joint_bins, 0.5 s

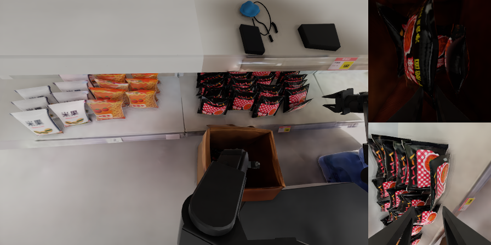R joints -33 1 4 -78 -47 -74 52, 556 -201 185, 51 15 -85, -81 -26 -53, 40. L joints 56 -57 -101 92 23 -38 -30, 315 308 89, 4 -9 -99, -98 18 -5, 16. Camera 245 573 820, 35 -13 -93, -10 -99 10

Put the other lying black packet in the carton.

128 128 128 128 128 128 128 101 124 132 127 121 123 132 133 32
